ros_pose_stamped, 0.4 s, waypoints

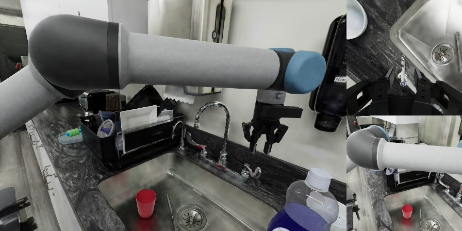R 801 -302 180, 1 0 -100, -71 70 -1, 36. Camera 244 -462 434, 67 69 -29, 72 -69 4
pose: {position: {x: 0.8013, y: -0.3019, z: 0.1797}, orientation: {x: -0.386, y: 0.922, z: -0.002, w: 0.005}}
gripper: {position: 0.0360}

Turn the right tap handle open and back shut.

pose: {position: {x: 0.8004, y: -0.3103, z: 0.0985}, orientation: {x: -0.383, y: 0.924, z: 0.000, w: 0.001}}
gripper: {position: 0.0361}
